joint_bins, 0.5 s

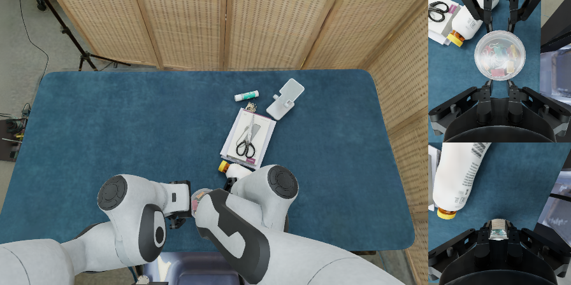R joints -9 -1 39 -158 50 159 24, 344 -50 85, -1 30 -95, -100 -7 -1, 30. L joints 86 11 -109 -165 -33 168 50, 336 74 84, 3 -33 -94, -100 -7 0, 30. Camera 245 -13 868, 36 0 -93, 0 -100 0

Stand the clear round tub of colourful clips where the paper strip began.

129 165 114 171 59 118 154 90 72 119 201 149 113 121 134 90
